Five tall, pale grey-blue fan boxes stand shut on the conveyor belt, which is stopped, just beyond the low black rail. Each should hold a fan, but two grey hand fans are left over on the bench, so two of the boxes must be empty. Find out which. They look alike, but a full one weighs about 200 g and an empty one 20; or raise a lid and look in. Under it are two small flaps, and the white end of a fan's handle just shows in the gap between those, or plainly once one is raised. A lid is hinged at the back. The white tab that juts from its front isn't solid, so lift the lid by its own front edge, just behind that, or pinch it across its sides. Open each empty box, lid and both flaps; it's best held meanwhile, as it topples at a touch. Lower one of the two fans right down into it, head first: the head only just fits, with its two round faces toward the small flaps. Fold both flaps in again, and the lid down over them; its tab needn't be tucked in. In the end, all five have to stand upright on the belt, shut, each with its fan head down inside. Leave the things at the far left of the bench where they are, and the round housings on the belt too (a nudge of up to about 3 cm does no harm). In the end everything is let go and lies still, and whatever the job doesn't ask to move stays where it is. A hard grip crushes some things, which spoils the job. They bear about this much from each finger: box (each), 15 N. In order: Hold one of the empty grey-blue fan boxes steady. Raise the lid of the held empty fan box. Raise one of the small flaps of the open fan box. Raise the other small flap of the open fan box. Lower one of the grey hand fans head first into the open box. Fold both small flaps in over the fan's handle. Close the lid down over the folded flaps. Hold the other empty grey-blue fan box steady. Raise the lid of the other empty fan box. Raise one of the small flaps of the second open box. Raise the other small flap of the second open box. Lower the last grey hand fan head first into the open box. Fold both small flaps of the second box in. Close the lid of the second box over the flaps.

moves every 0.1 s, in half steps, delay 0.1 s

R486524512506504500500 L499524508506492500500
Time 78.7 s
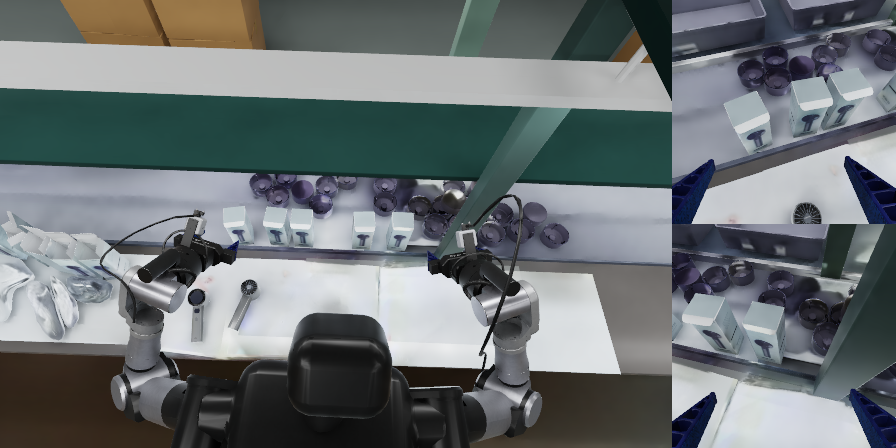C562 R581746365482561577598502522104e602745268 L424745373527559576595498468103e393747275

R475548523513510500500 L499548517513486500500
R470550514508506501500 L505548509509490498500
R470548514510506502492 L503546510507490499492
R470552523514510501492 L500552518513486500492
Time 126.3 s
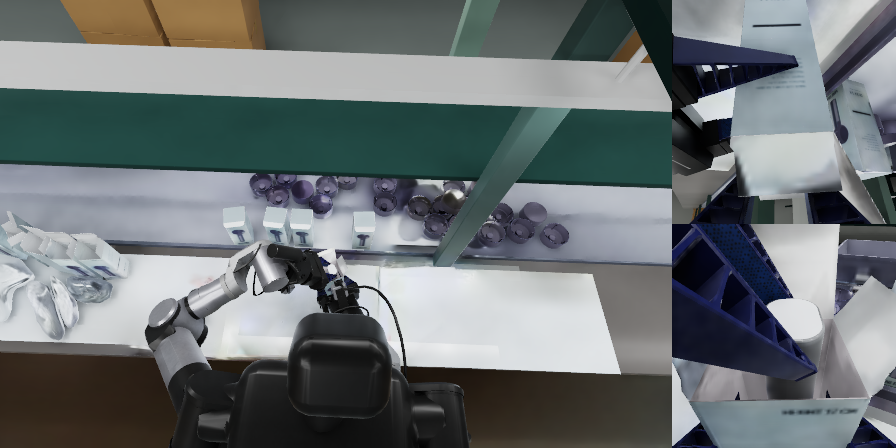C562 R498794362463525589592500539068e566767248 L503780359554581522461500592035e408737308

L498506501
hold
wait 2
L500500500500498500514
hold
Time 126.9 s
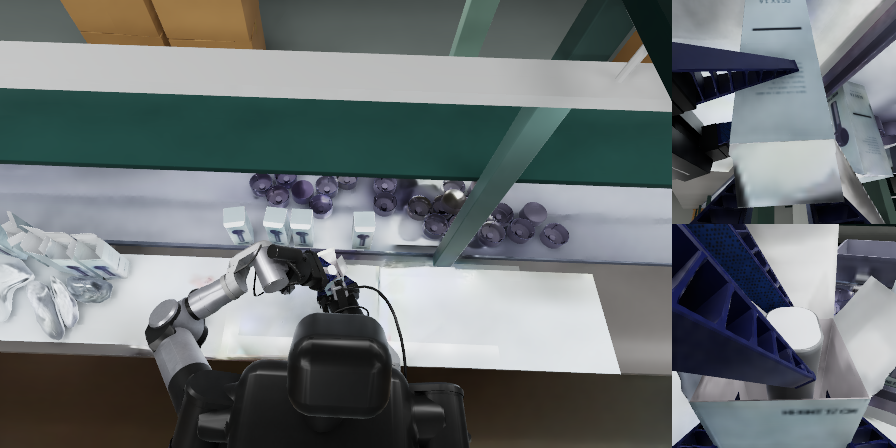C562 R498794362463525589592500539068e566767248 L503781359553581523460500592036e408737308

L500498500
L502498496497500500493
L502496496497500500493
Re512498511 L500494500500500500495
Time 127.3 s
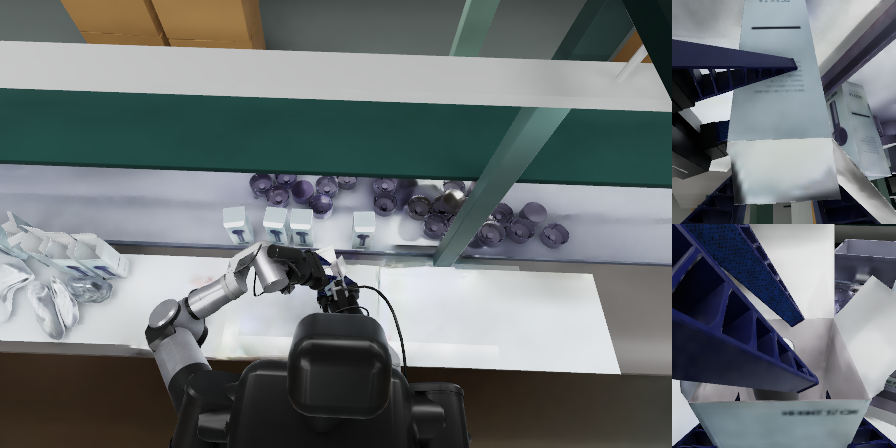C562 R498794362463525589592500539068e566767249 L503781359553582522460501592040e408737308

Re514498514 L500470503
L500446503
L498434504
L498438504501502502500
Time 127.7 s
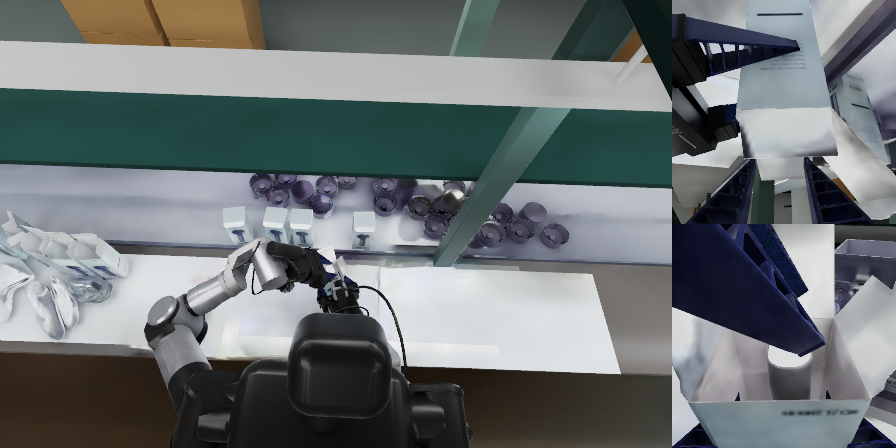C562 R498794362463525589592500539068e569767250 L503772359553582522461501592040e408734311

R499490496500492500500 L498440501501504502500
R498482491500484500500 L498440501503506500500
R494480490502474499500 L496460498503514500510
R490482488503468500500 L496480495501522502510e506494508
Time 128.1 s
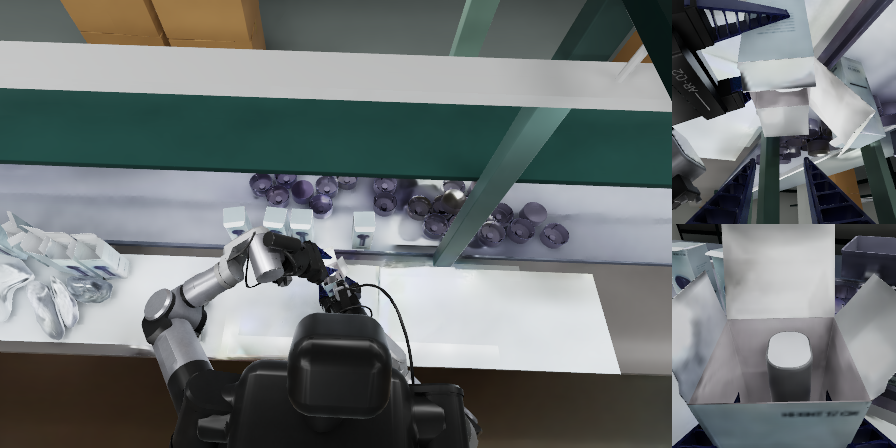C562 R498793360454527585588500548068e577763255 L503762357555582519467500595043e409729314

R493488488503466500500 L493494495500522503514e509500505
R491490486503464500500 L498494494501522502508
R493492485503464500500 L498498494501522502512
R494494484503466500500 L496500493500522503508
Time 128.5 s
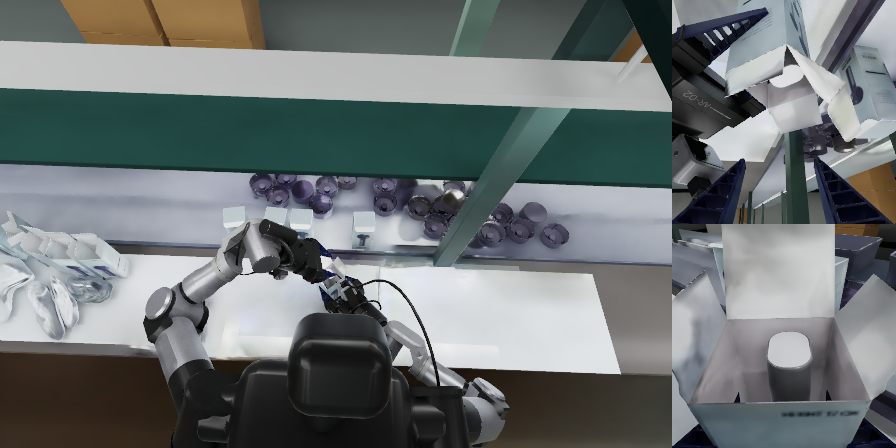C562 R497792357434526571573500568068e592754266 L502761355556582509484499599059e410728315

R496494485502466499500 L496500493500522503512
R496496485500464500500 L496502493500524503509
R496496485502464499500 L496504493500524503513
R496500485502466499500 L496504493500524503509
